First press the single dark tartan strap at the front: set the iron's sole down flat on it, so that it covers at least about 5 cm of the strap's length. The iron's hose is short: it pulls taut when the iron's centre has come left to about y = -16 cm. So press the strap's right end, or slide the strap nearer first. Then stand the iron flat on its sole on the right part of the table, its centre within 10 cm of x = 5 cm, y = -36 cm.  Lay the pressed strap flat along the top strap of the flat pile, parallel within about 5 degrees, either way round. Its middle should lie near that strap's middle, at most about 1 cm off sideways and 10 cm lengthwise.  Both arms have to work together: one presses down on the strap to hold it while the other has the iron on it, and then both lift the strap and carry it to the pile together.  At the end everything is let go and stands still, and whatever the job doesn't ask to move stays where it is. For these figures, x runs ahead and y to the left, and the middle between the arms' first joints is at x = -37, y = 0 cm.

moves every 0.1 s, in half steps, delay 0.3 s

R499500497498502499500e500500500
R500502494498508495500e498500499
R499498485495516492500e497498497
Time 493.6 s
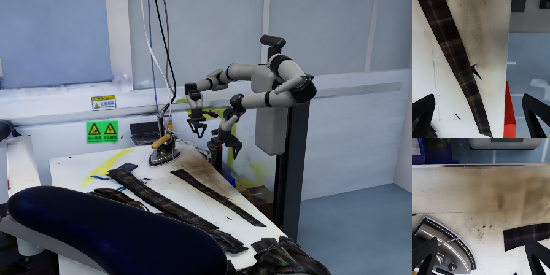C521 R488675722502600498534498406089e522617799 L519673639501600501594499535089e588587605

R492494476490524486500e493496495
R493492468488530481500e490494492
R482488463486538480500e488492491
R475484457484542479500e486490491
R469484457485548477500e485488488
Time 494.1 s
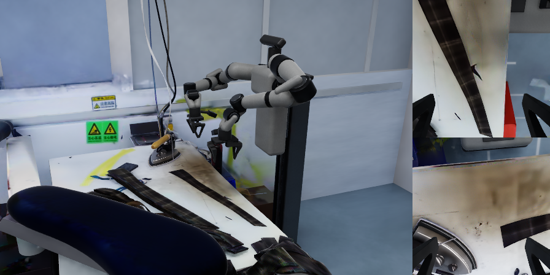C521 R486673719506600494524492403089e521617799 L519673639501600501594499535090e588587605

R463484455484552475500e483488487
R455484454483556477500e482486485
R447488459487558476500e480484484
R442490466490560475500e479480482
R433494473494564476500e480478480
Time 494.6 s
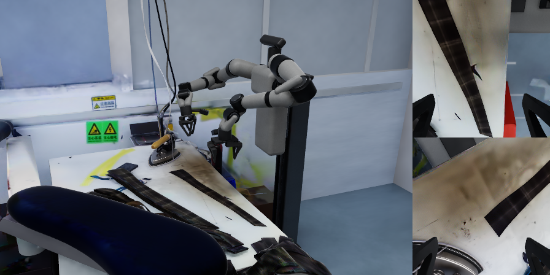C521 R479669708518595475482478404089e517614796 L519673639501600501594499535090e588587605

R432498483497564480500e480476480
R433506492501564481500e480474480
R434514506505564481500e482472479
R435518521511564483500e482472479
R439522533516564487500e484470479
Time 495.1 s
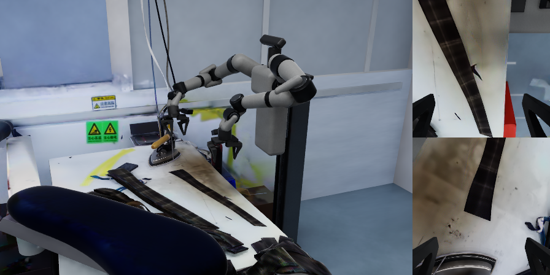C521 R463667700518589458432480429089e512609791 L519673639501600501594499535090e588587605

R447524545519560488500e485468477
R457526554521558489500e487468478
R461522565524556492500e489470479
R470518570528552493500e490470481
R479514573528546493500e492472482
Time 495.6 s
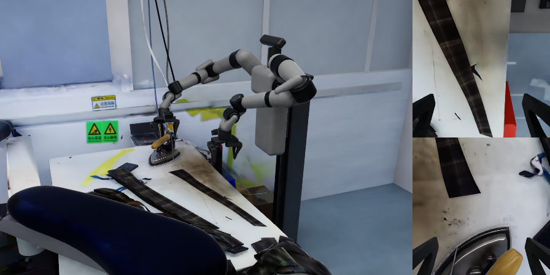C521 R448672707507592462404496474089e508602785 L519673639501600501594499535090e588587605

R487510576527542495500e494472483
R493508576527538495500e497474486
R497504571527534497500e497478486
R501500560522528498500e498482489
R505498551518522496500e499484491
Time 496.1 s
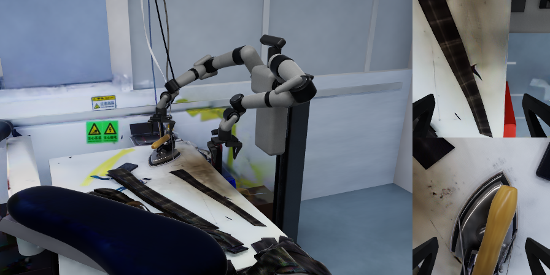C521 R442676724499598483401502514089e506595781 L519673639501600501594499535090e588587605

R506500541514518497500e500490494
R507504528510512497500e499494497
R509506516505506498500e500498500
R508508512
R507508511
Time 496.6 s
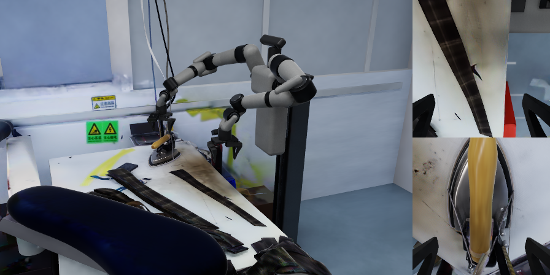C521 R441675735498600498405499532089e505590778 L519673639501600501594499535090e588587605

R508508512
R508508512
R508508512
R506506507
R503504503
R501504503
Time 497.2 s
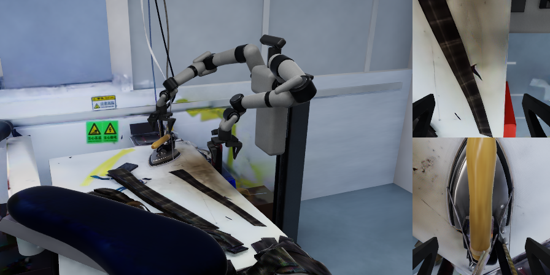C521 R441675736499600499406499533089e505590778 L519673639501600501594499535090e588586605

R500502504
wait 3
R502510501500500500493 L510512474500496500500
R501520503500500500493 L519524447500494500500
R501524503500500500495 L527530433498490499500
R502526501500500500492 L522528429497490501491
R501522498498498499492 L519526432499492502491e523478508
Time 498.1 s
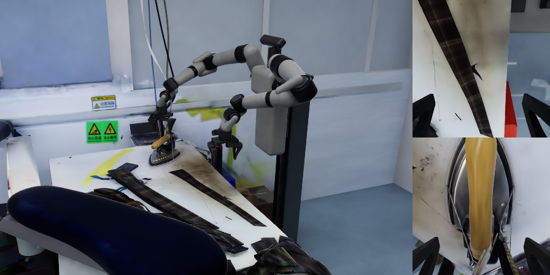C521 R442676737499600500406499534084e505591778 L520674637500600501594499535090e589586605

R500522496498498499495 L521528431499490502495e516478508
R497520497497498501494 L527528433498490499496
R498520495499498502494 L527528438500492500500
R499518497 L530532441501492498500
R497514497499498502495 L532534437499490497495
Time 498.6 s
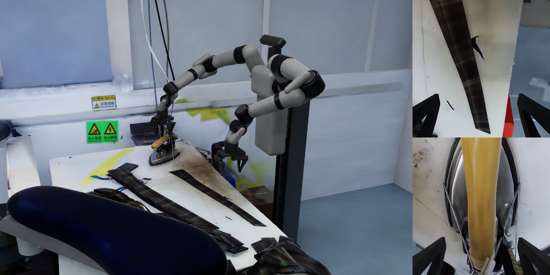C521 R443682739500600501406500535072e505593778 L525681620499600500591500541079e596582606

R495514496497498501495 L525532437500490500495
R495512496 L521528437499490502500
R495510496 L517530436497492501496
R491506495 L515536442499492502500
R491506495 L514536445499492502500
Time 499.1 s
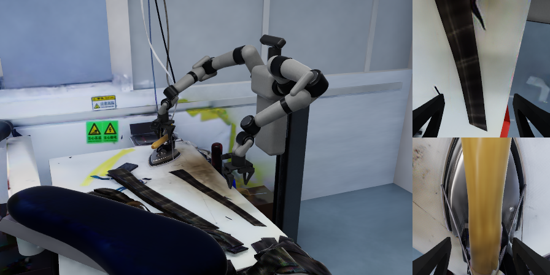C521 R444686739501600501406501535062e505596778 L532689606501600501588499547070e598582606

R491502495 L509522465
R491500495499498504494 L500520477
R489498494499498504494 L494522481
R489500494 L500524477499496502500
R491498495 L501518481
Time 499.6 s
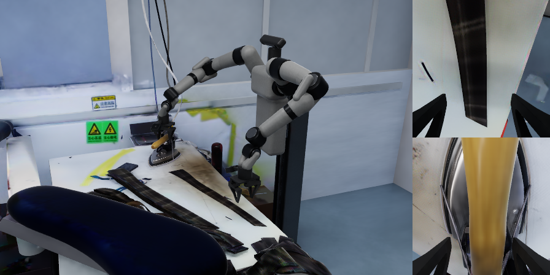C521 R444689739501600501406501535060e505597778 L537697594501600500586499551066e598585605

R491498495 L495512483
R491498495 L495510485
R491498495 L493508489
R494498498 L493506489
R496500499 L492506488499498504500
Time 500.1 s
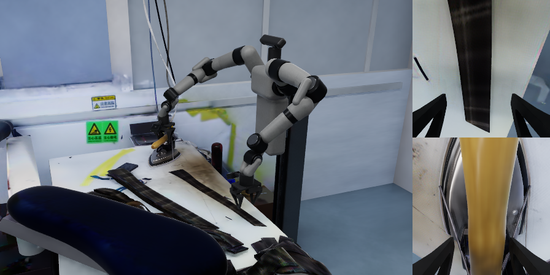C521 R444689739501600500406501535056e504597778 L538702591501600500585499553066e597587605

L492506486
L495506490
L493502491
R500502500500500500460 L492498493
R500500500500500500460 L491498495
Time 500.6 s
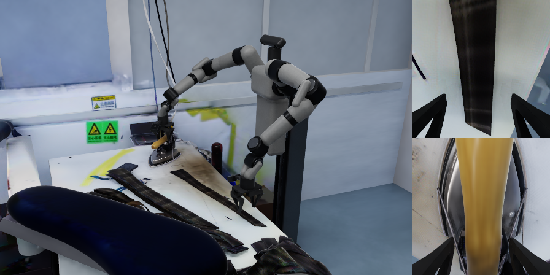C521 R443689739500600500406500534056e504598778 L539704589501600500585499553066e596588604

R500500500500500500460 L491498497
R501500498500500500470 L491498497
R501500498500500500469 L491496495
R501500498500500500469 L493498495
L497500497
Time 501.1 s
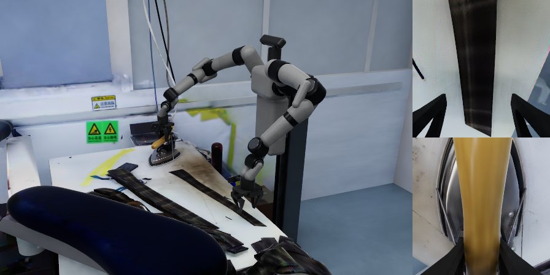C521 R443689739499600500406499534032e504598778 L539705589501600500585500553066e596589604

hold
hold
hold
R501492498 L500508500500500500460
R500482500 L502516501500500500460
R501472496500496500490 L502520501501500498463
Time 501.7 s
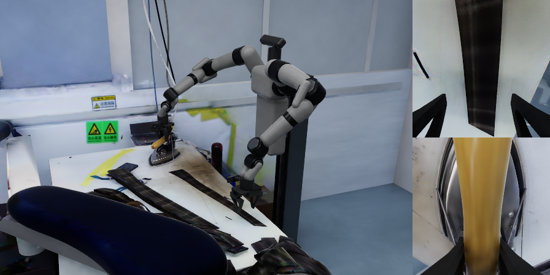C521 R443689739499600500406499534032e504598778 L538705588500600500584500554066e596589604

R503464491500494500490 L502518501501500498483
R502456484498488499490 L500514500
R495450479499484502490 L502514501
R487452472500478506490 L500512500
R481454465497472509490 L499510497
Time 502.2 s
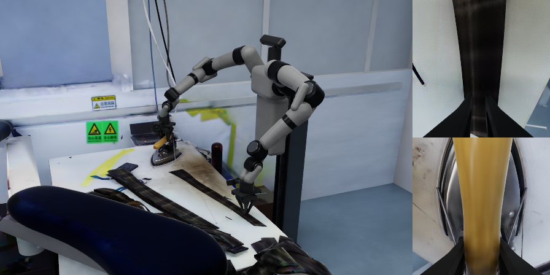C521 R446689738502600501405502531032e505597778 L538708588500600500584500554013e595591604

R481456454496468511490 L499508497
R485456448497464509490 L501506498
R487460448497462508490 L501506498
R488460445497460508490 L501506498
R490460441497460509490 L501506498
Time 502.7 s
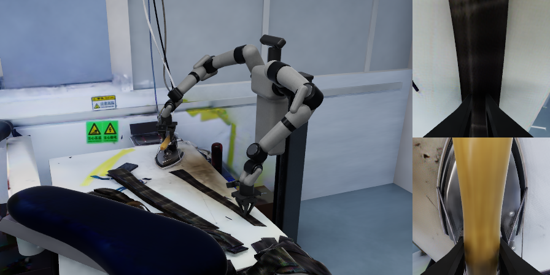C521 R449688733504600502401504511032e505594777 L538711588500600500584499554013e594593604

R490458441497458509490 L503508499
R489460443495460509490 L503506499
R490460447497462508490 L504506500
R490464452497466508490 L506506502
R492464452497468508490 L506506502
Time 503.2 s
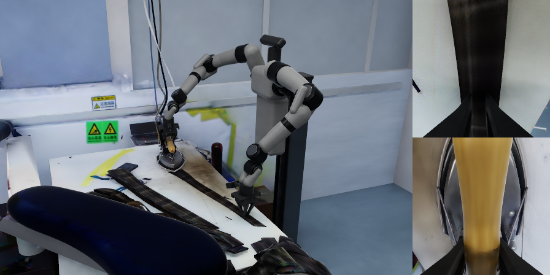C521 R453688722503600502402504478032e504592775 L538711588500600500584500555013e594594604

R491470456497474508490 L504506501
R491474460498476506490 L506506502
R491484467496482505490 L506506502
R493492474497488503490 L504506501
R492492480497492503490 L504506501
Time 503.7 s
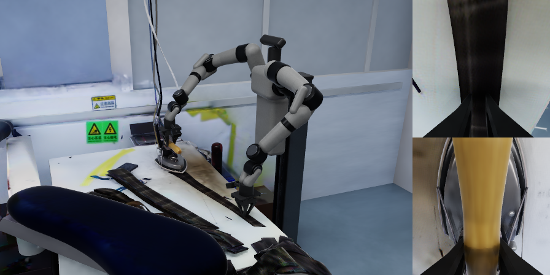C521 R454687715501600502410502456032e504591773 L538711588500600500584500554013e594594604

R496494482497494501490 L504504501
R498494478497494503490 L506506502
R498496478497494503490 L506506502
R499498478496494500490 L504504501
R501502481 L506504502
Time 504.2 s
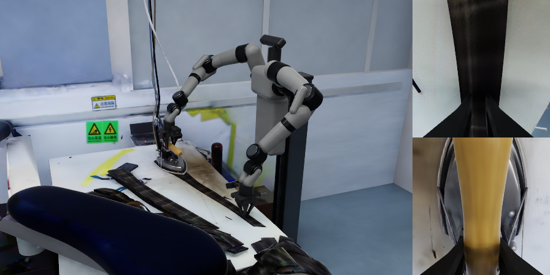C521 R454688714501600502413502452032e503592772 L538711588500600500584500554013e594594604

R502502482 L506506502
R501502479 L506506502
R503504480 L506506502
R503504480 L506506502
R505504481 L506506502
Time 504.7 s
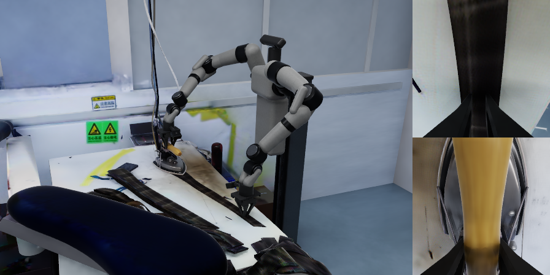C521 R453689714500600502413501451032e503593771 L538711588500600500584500554013e594594604

R505504481 L506506502
R506504483 L506506502
R507502481 L506506502
R506504483 L506506502
R506504483 L506506502
R507502481 L506506502
R506504483 L506506502
R506502483 L506506502
R506502483 L506504502
R506504483 L506506502
R507504481 L506506502
R504502489497498501490 L506506502
R501502498 L506506502
R501504496 L506506502
R501504496 L506506502
R501494496 L506506502
R501486496 L506506502
R500474504 L506506502
R500466513 L506506502
R493458530 L506506502
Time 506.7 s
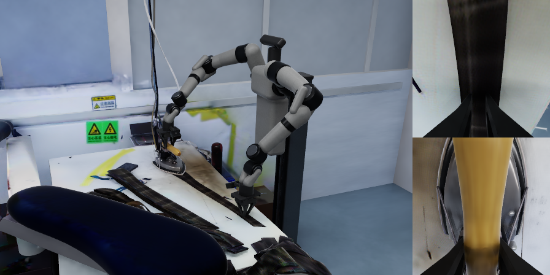C521 R452689714500600501413500451032e503593772 L538711588500600500584500554013e594594604

R483450541 L506506502
R472454552496500505490 L506500502
R463458565497500508490 L506494502
R466464551499502508490 L506494502
R464466551499502508490 L506488502
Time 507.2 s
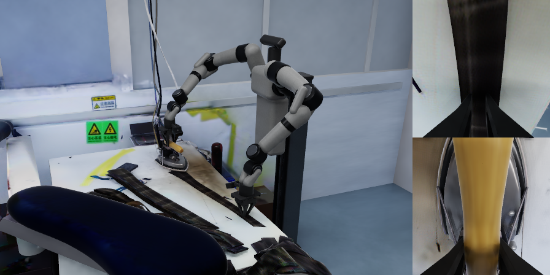C521 R454688721503600501413503450032e506590776 L538711588500600500584500554013e594594604

R462466556497500508490 L508484503
R464464544497498508490 L505484504
R457468552498502510490 L507488505501500498511
R454468556500502511490 L508488507501500498511
R456474544498502510490 L508488507501500498520
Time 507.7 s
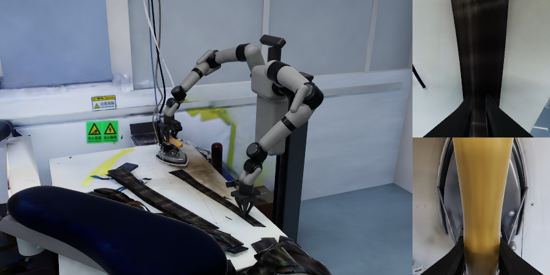C521 R453688736505600501414505450032e510587783 L537709587499600499584501554013e594592604

R460482534500502511490 L508488507501500496515
R466488517498502510490 L511490506501500496533
R475492506499502508490 L508492507503500497526
R478494502498502506490 L510496508503500497515
R480498503500502506490 L512500509
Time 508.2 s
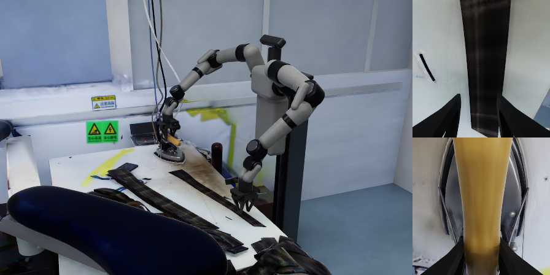C521 R450689745503600501413503450032e511587785 L536706587498600499584502554042e595591604

R481500506500502506490 L510500508
R486504503 L510500508
R486502503500500506527 L510500508
R485500505500500504527 L508500507
R490500505500500504525 L508502507
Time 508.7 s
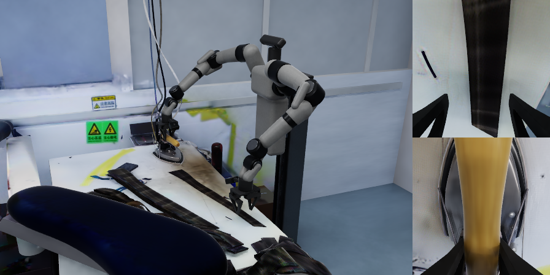C521 R448689745502600500413502450032e511588785 L537705587499600499584502554062e595590604

R497498508502500501507 L504502506
R502500507
R501500509
R500500506
R506472496501500498511
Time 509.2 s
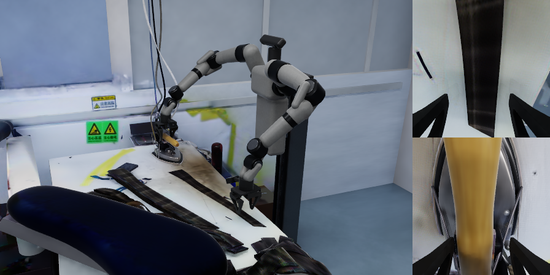C521 R446689745499600499413499450057e511588784 L537705587500600500584501554062e596590604

R510442489501500498511
R508436484500500500507
R512446474499502502506
R525462467501502498505
R532470460
R517480476
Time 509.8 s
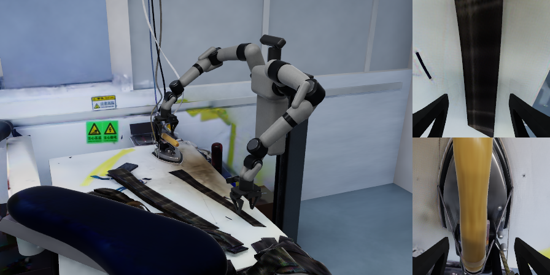C521 R446680742498600499414498449067e513584785 L538705588500600500584500554062e596590604

R516486480
R521492478
R525494473
R517490476
R514492484
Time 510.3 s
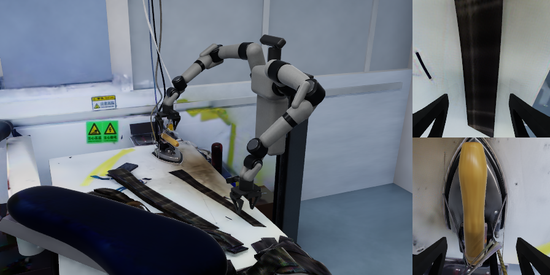C521 R450674736498600500413498450071e514580785 L538705588500600500584500554062e596590604

R516496487
R515498488
R515500488
R514500490
R515498488
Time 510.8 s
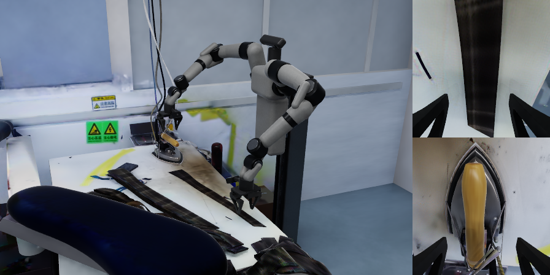C521 R452672732498600500414498450071e514579785 L538705588500600500584500554062e596590604

R514498490
R511500493
R510502497
R510504497
R510504497
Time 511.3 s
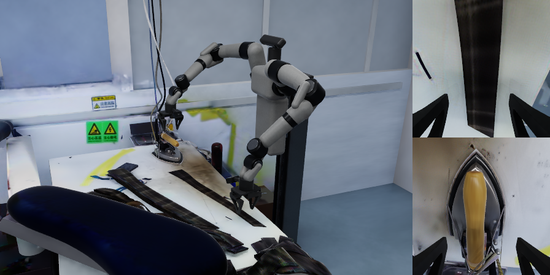C521 R453671730498600500414498450071e514579784 L538705588500600500584500554062e596590604

R509504499
R506502500
hold
hold
hold
hold
